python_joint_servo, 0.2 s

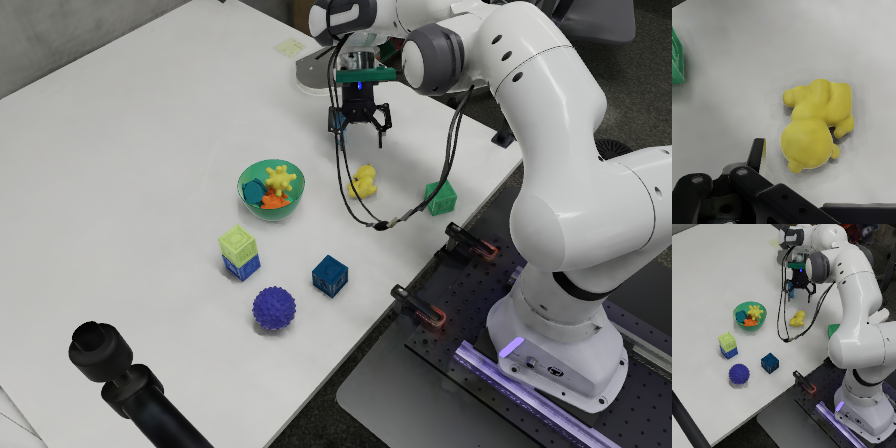R joints -29 75 2 -50 10 82 16, 527 -217 77, -51 51 -70, 71 70 -1, 87. Camera 2 508 955, 39 -47 -79, -77 -64 0
arm.servo_j([-0.511, 1.317, 0.034, -0.881, 0.179, 1.425, 0.271])
arm.gripper.move(0.087)

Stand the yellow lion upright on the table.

arm.servo_j([-0.512, 1.300, 0.035, -0.922, 0.186, 1.450, 0.267])
arm.gripper.move(0.088)
